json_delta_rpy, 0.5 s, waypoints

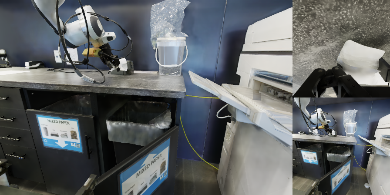R 866 154 57, 46 -19 -87, 41 91 2, 60. Camera 35 -243 161, 93 22 -30, 23 -97 0

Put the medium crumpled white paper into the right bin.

{"arm": {"position": {"x": -168.5, "y": -11.1, "z": 36.2}, "rotation": {"roll": 33.7, "pitch": 8.2, "yaw": -4.8}, "grip": 0.22}}
